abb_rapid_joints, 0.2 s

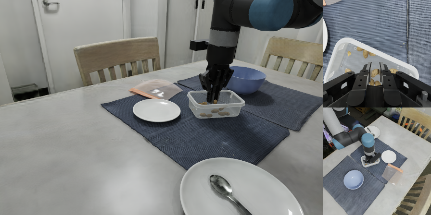R joints -195 -62 108 -135 -90 -11, 584 -20 47, -1 0 -100, -8 -100 0, 15. Camera 240 514 319, 65 -61 -46, -66 -75 5
MoveAbsJ [-195.2,-62.0,108.1,-135.4,-90.1,-10.8], vmax, fine, tool0;
g_MoveTo 14.6;

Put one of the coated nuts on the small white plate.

MoveAbsJ [-193.7,-68.0,104.1,-125.8,-90.1,-9.4], vmax, fine, tool0;
g_MoveTo 0.0;
